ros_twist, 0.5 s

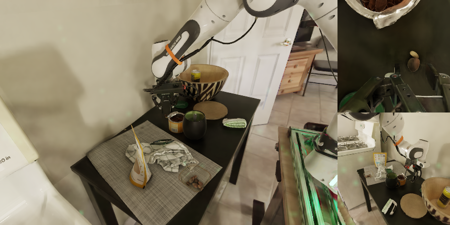R 656 -156 34, -3 1 -100, 86 51 -2, 43. Camera 282 573 542, 38 -76 -54, -91 -42 -4

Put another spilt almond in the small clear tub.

twist: {linear: {x: 0.001, y: 0.000, z: 0.000}, angular: {x: 0.00, y: 0.00, z: 0.00}}
gripper: {position: 0.043}
